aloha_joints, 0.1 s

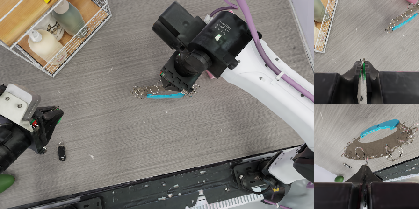R joints 35 105 104 -77 -1 84, 288 -53 205, 15 14 -98, -73 -65 -21, 2. L joints -7 55 62 -43 30 20, 261 201 280, 64 -58 -51, -67 -74 0, 4. Camera 141 5 764, 18 -4 -98, -22 -98 0
[-0.122, 0.966, 1.085, -0.743, 0.515, 0.342, 0.05, 0.617, 1.825, 1.806, -1.342, -0.023, 1.468, 0.03]

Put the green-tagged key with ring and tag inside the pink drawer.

[-0.122, 0.965, 1.085, -0.743, 0.516, 0.342, 0.00, 0.618, 1.824, 1.807, -1.377, -0.022, 1.468, 0.00]
